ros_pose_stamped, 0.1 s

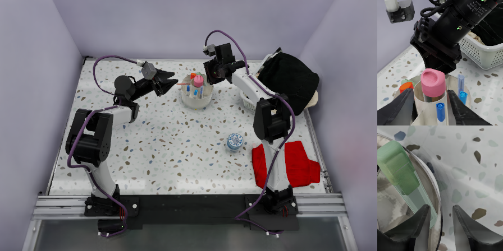R 549 -92 95, 60 31 -74, 46 -89 0, 22. L 441 75 237, 45 -88 18, -88 -46 -6, 29. Camera -149 42 945, 47 -3 -88, -1 -100 3
right_pose: {position: {x: 0.5489, y: -0.0917, z: 0.0955}, orientation: {x: -0.905, y: -0.222, z: -0.352, w: 0.085}}
right_gripper: {position: 0.0220}
left_pose: {position: {x: 0.4414, y: 0.0753, z: 0.2367}, orientation: {x: 0.534, y: -0.352, z: 0.668, w: 0.380}}
left_gripper: {position: 0.0290}

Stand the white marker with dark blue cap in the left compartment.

right_pose: {position: {x: 0.5489, y: -0.0928, z: 0.1288}, orientation: {x: -0.894, y: -0.221, z: -0.380, w: 0.088}}
right_gripper: {position: 0.0221}
left_pose: {position: {x: 0.4335, y: 0.0798, z: 0.2298}, orientation: {x: 0.561, y: -0.344, z: 0.639, w: 0.398}}
left_gripper: {position: 0.0301}
